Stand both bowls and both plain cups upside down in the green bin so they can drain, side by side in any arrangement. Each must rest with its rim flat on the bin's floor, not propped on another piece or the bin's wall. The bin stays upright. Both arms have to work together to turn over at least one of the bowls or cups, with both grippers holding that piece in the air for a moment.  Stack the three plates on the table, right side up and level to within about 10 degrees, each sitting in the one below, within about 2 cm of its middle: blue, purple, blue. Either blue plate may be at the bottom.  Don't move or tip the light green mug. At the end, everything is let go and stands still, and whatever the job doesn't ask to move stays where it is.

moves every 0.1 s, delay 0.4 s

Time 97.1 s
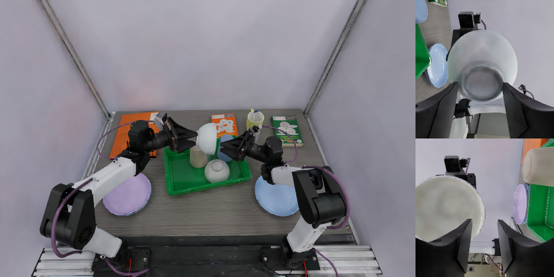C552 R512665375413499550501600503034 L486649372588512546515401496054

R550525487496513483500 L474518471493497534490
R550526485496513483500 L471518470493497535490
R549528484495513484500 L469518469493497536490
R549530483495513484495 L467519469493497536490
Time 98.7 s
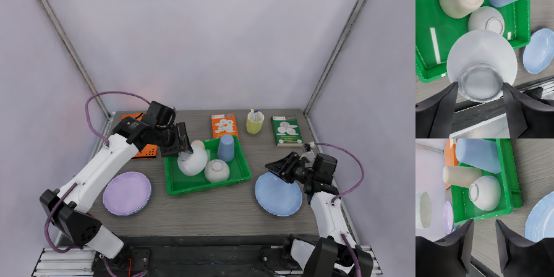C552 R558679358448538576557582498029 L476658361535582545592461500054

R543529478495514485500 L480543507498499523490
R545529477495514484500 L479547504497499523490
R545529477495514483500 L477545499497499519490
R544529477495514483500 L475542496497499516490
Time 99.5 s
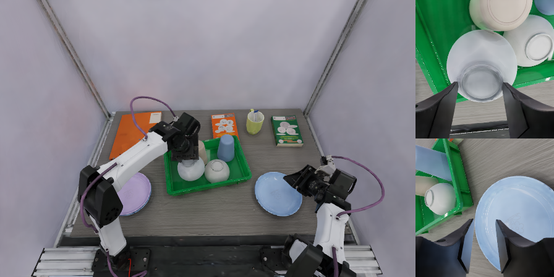C552 R577688350473548584577563488029 L477682368508590543600490500054

R532521482497511487500 L478524494497499510490
R530517485498510488500 L477522494497499511490
R527515487498510490500 L476520494496499511490
R525514488498509492500 L476518493496499511490
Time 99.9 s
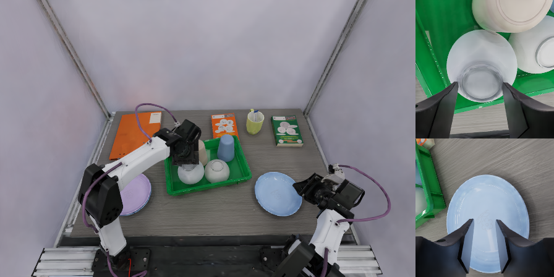C552 R587694344488551585584551481029 L476690369507590543600492500054

R523514488497509493500 L476518492495499511490
R520512489497509494500 L475518491495499511490
R518514489497509495500 L475518491495499512490
R518514489498509495500 L474519490495499512490
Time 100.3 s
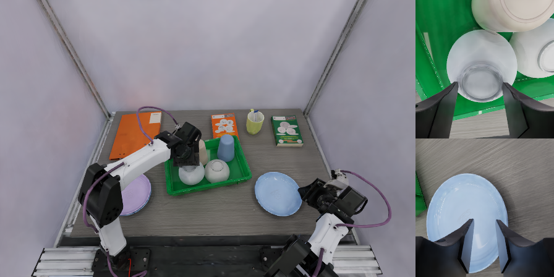C552 R592697342497552585588543477029 L477692369508589544600491500054

R519514488498510495500 L474519490495499512490
R517512490498509496500 L474518490495499512490
R515509491498508497500 L474516490495499511490
R513507492498508498500 L475514490495499511490
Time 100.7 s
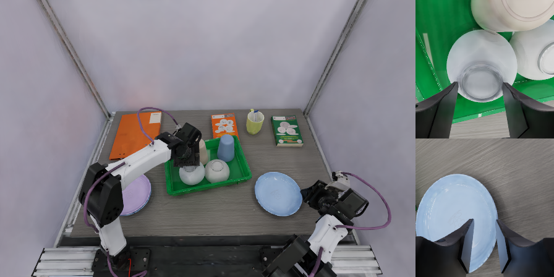C552 R595699341501552586589538476029 L477693370508589545600491500054

R512508492497508499500 L474514490494499512490
R511508491497508499500 L477511490495500510490
R511509491497508500500 L482509491495500508490
R509507492497507500500 L486506492496499506490
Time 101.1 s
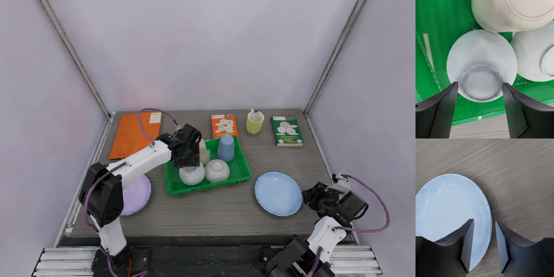C552 R597700340504551586590535475029 L477695370508589545600491500054

R506504495498504500500 L490502495497499504490
R503502498 L495501498
L498500499
hold
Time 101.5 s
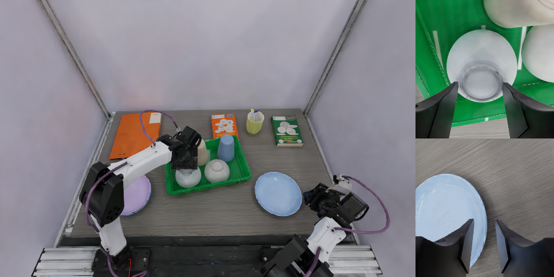C552 R598701339508552585589534471029 L473698368501591542600499500054

L502499501
L502499502
L502499502
L502498502
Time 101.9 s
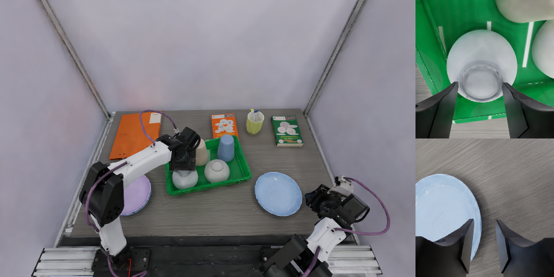C552 R600702338511553584589533468029 L470698366498592540600502500054

L502499502
L502498502
L502498502
L502498501
R497504501499499502500 L504498503
R495509502497498505500 L506499504
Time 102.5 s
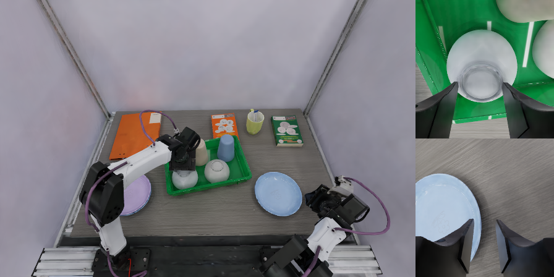C552 R600702338510554584589533468029 L470698366498592540600502501054

R493513503495497507500 L506499504
R492514504495496507500 L507499504
R492511505495496506500 L506499503
R493508506496495505500 L505498503
R496503506498497503500 L505498502
R499501507498497502500 L505498502
R500499508499497501500 L505499502
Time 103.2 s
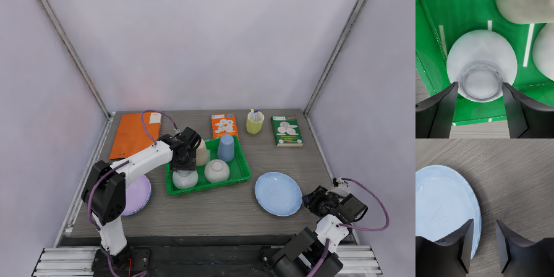C552 R598707337504559580586539467029 L471699367497592539600503501054

R501498508 L505500502
R502498508500497501500 L505501502
R503496509500497500500 L505503502
R503495509 L504504501
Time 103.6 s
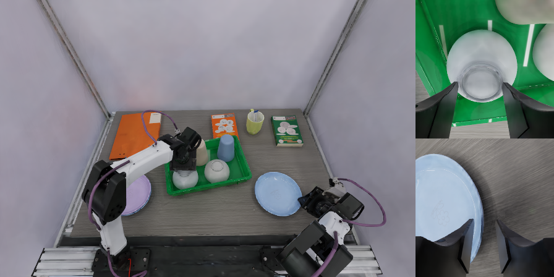C552 R595712337498563577584543467029 L471700367497592539600503501054

R503494510501497499500 L504505500
R504493510501497499500 L503506500
R505492510501498498500 L503506499
R504492509 L502506498
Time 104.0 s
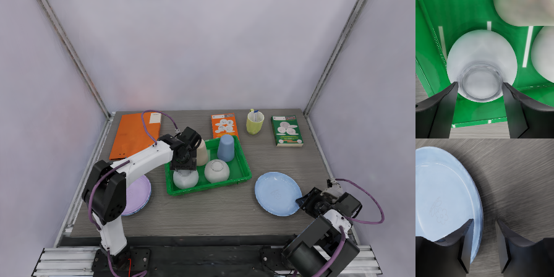C552 R593715337493566575582546467029 L471700368498592540600502501054

R503492507501498498500 L501506497
R504492507 L501506497
R505492506 L501506497
R505492506 L501506496
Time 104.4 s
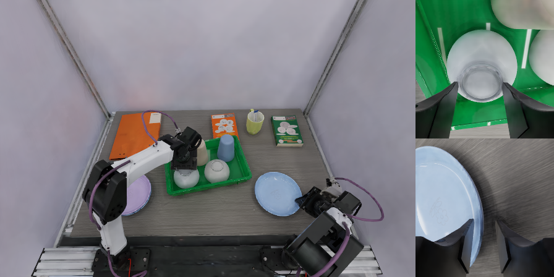C552 R593715338492566574582547468028 L472700369498591541600501501054

R504493505 L501505496
R501496503 L501502498
L501502498
L500502498
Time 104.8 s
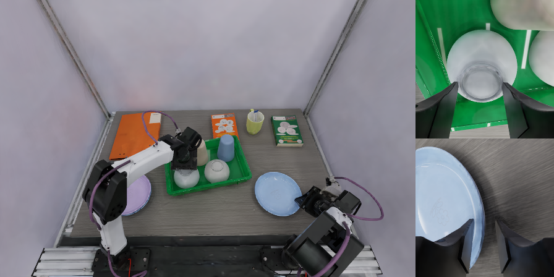C552 R594714338491566575583546468028 L472700369498591541600501501054

L500502497
L500502498
L499502498
L499501498
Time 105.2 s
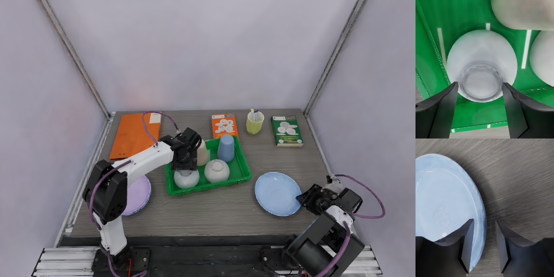C552 R594713340492565575584546470028 L472701369499591541600501501054

L499501498
L499501498
L499501498
L499501498
R501500500501500500471 L499501498499500500519
R501500500501500500471 L499501498499500500519
R501498500501500500482 L499498498499500500518
R501495500501500500495 L502491501
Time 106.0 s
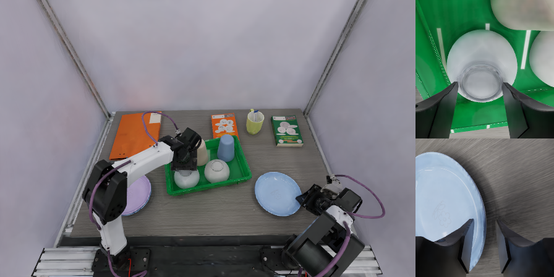C552 R594713339491566575583546469028 L472701369499591541600501501054

R502490498501500500495 L502484502
R503486497501500500496 L502478502
R505480496 L502478503
R505476495 L504479505
